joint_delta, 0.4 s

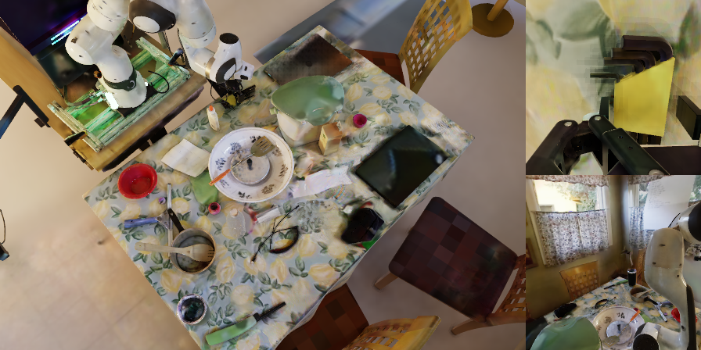R joints 19 37 19 -139 -64 166 24, 272 322 21, 0 -1 -100, -97 26 0, 65. Camera 1058 -374 1369, -29 33 -90, 75 66 0

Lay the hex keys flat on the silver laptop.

R519521485521491504522501
